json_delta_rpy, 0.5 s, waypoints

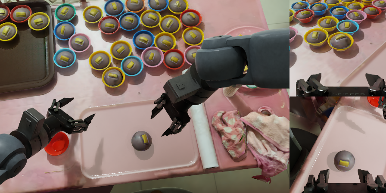R 313 -12 140, -17 39 -90, 92 40 0, 54. L 416 202 68, 55 -50 -67, -68 -73 -1, 84. Camera 121 47 915, 34 -4 -94, -11 -99 0

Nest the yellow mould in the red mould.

{"right": {"position": {"x": -1.0, "y": -0.5, "z": 0.6}, "rotation": {"roll": 0.0, "pitch": 0.1, "yaw": 0.1}, "grip": 0.52}, "left": {"position": {"x": 76.1, "y": -86.5, "z": -7.1}, "rotation": {"roll": -0.4, "pitch": 0.2, "yaw": 26.6}, "grip": 0.81}}
